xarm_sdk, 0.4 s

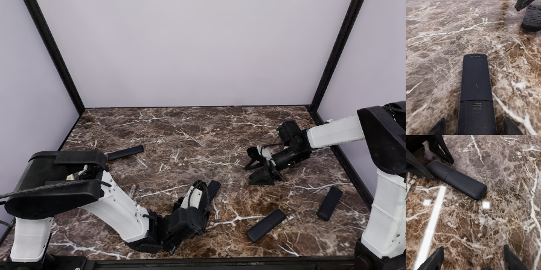R 294 -157 53, -12 82 -56, 99 13 -2, 58. L 201 4 15, 79 -40 -46, -46 -89 -1, 57. Camera -174 -20 663, 73 3 -68, 4 -100 -1
right.set_servo_cartesian([294.4, -157.3, 52.6, -177.9, -56.0, 95.6])
right.set_gripper_position(519)
left.set_servo_cartesian([201.5, 3.7, 14.5, -178.5, -62.8, -28.5])
left.set_gripper_position(508)

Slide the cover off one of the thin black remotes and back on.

right.set_servo_cartesian([294.3, -157.3, 52.7, -177.9, -56.1, 95.6])
right.set_gripper_position(521)
left.set_servo_cartesian([198.8, 5.2, 11.1, -178.3, -63.4, -28.5])
left.set_gripper_position(515)
